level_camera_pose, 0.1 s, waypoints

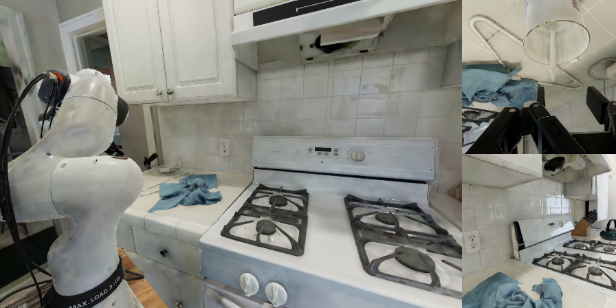R -599 208 974, 62 76 20, -29 -1 96, 45. Camera 396, -1 22 97, 100 4 0
R350552493562576520471499596045

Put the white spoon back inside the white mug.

R351551493563576519470501595045
